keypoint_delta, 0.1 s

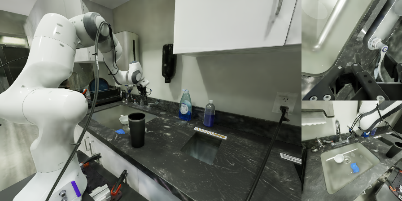R -47 280 1022, 22 90 37, 9 -39 92, 45. Camera 400, 0 27 96, 100 1 0

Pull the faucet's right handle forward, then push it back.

R555519534519493513516491503
